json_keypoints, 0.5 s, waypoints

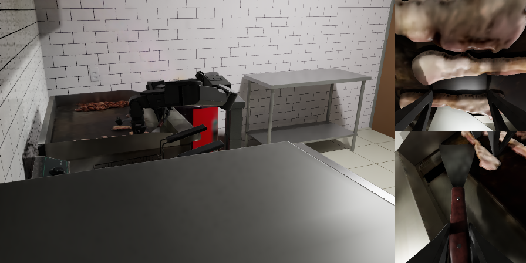R 449 197 406, 10 75 -66, 89 -36 -28, 24. L 565 342 384, -8 -1 -100, 5 -100 0, 72. Base. Camera 518 1983 995, -14 -93 -34, -99 15 0
{"right": {"points": [437.1, 107.0, 485.0, 429.1, 204.9, 412.6, 468.2, 188.9, 400.1]}, "left": {"points": [574.5, 342.6, 503.2, 567.3, 295.8, 383.6, 562.7, 388.1, 383.5]}, "base": [0.0, 0.0, 0.000]}

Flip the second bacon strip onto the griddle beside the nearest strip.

{"right": {"points": [437.5, 111.1, 494.1, 439.7, 203.5, 416.8, 457.2, 195.8, 410.7]}, "left": {"points": [575.0, 343.1, 503.0, 567.8, 296.5, 383.4, 563.1, 388.3, 383.3]}}
